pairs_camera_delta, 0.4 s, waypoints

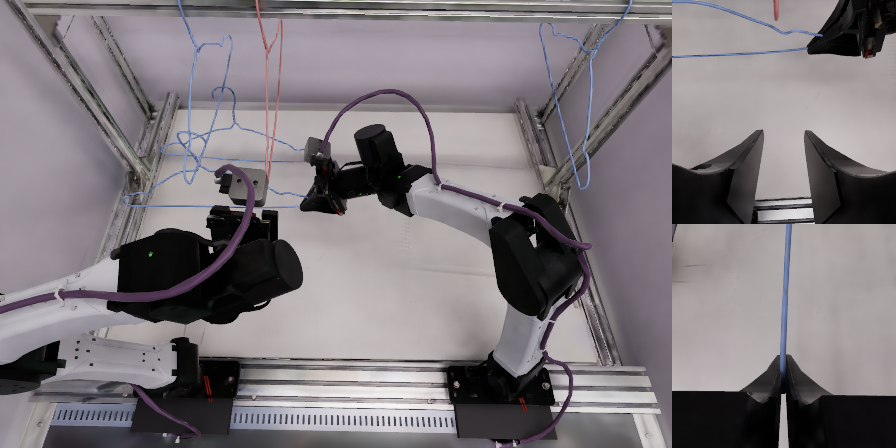R -63 -40 810, -94 17 28, 2 -83 55, 4. L -122 22 618, 7 -51 86, 100 9 -3, 35. Camera 853, 0 -49 -87

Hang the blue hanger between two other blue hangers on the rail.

R: position x=+0 y=-2 z=-29 rotation rx=+0.7 ry=-1.2 rz=+0.0 grip=-4 | L: position x=+0 y=+0 z=+0 grip=+1
